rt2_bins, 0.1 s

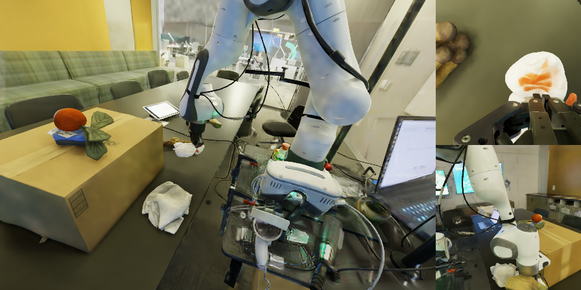R 458 -143 123, 2 -2 -100, -71 70 -2, 1. Camera 198 564 625, 17 -84 -52, -95 -28 15

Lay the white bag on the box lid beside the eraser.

0 127 128 146 128 128 128 255
